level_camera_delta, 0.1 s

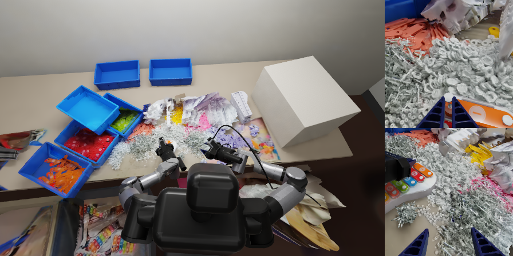R 91 1113 471, -69 50 52, 61 0 80, 49. L -191 1225 545, -38 43 82, 91 0 42, 10. Camera 1284, 2 88 48, 100 -2 0

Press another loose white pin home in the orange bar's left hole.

R500500499500500500501 L501500501500500499490
